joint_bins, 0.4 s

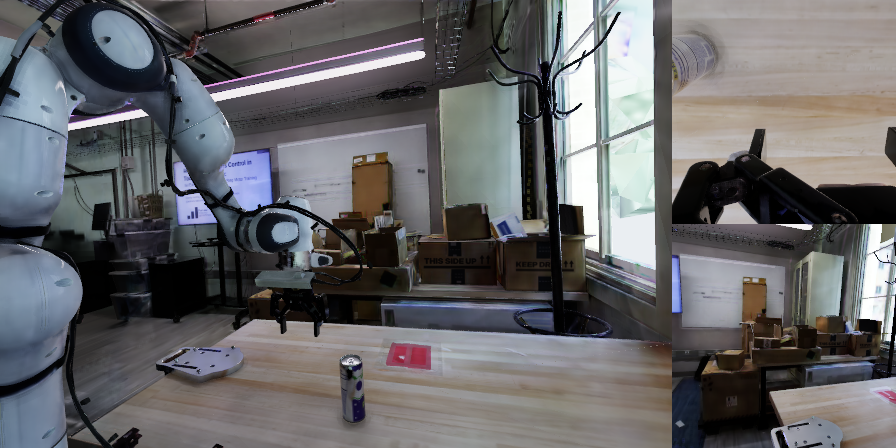R joints -11 8 -9 -137 4 145 -26, 475 -163 167, 0 3 -100, -2 100 3, 86. Camera -212 -494 473, 95 30 -4, 30 -95 -6

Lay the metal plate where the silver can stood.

154 136 146 130 124 133 174 136
